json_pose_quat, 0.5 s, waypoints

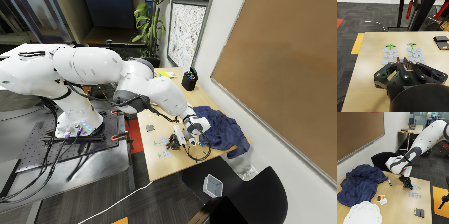R 442 -227 19, -70 6 -71, 9 100 0, 21. Camera 250 -507 754, 33 61 -73, 92 -37 10
{"arm": {"position": [0.442, -0.227, 0.019], "rotation": [0.381, -0.040, -0.924, -0.017], "gripper": 0.021}}

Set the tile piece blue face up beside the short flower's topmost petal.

{"arm": {"position": [0.440, -0.229, 0.021], "rotation": [0.384, -0.036, -0.923, -0.016], "gripper": 0.000}}
